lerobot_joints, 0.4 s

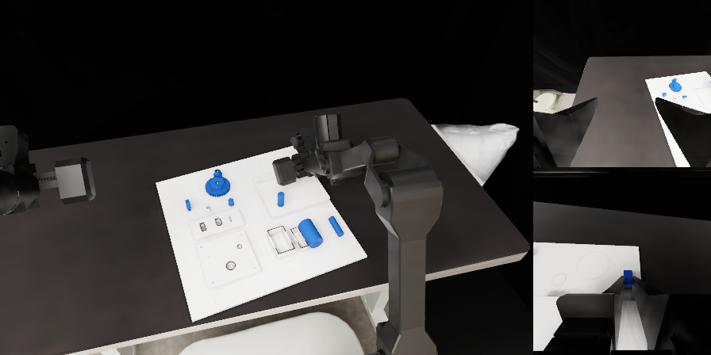R joints -3 121 72 7 -11 -9, 539 -248 31, 74 15 -66, 19 -98 -1, 9. L joints 0 71 73 -45 -1 0, 353 248 268, 74 0 -68, 0 -100 -1, 85. Camera -122 -4 708, 67 -16 -72, -23 -97 0
{"right_j1.pos": -3.2, "right_j2.pos": 121.4, "right_j3.pos": 72.0, "right_j4.pos": 7.1, "right_j5.pos": -10.9, "right_j6.pos": -9.2, "right_grip.pos": 11, "left_j1.pos": -0.5, "left_j2.pos": 71.0, "left_j3.pos": 73.4, "left_j4.pos": -45.0, "left_j5.pos": -0.5, "left_j6.pos": 0.3, "left_grip.pos": 99}

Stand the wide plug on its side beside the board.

{"right_j1.pos": -3.1, "right_j2.pos": 120.0, "right_j3.pos": 72.9, "right_j4.pos": 4.6, "right_j5.pos": -10.8, "right_j6.pos": -9.2, "right_grip.pos": 1, "left_j1.pos": -0.5, "left_j2.pos": 71.0, "left_j3.pos": 73.4, "left_j4.pos": -45.0, "left_j5.pos": -0.5, "left_j6.pos": 0.3, "left_grip.pos": 100}
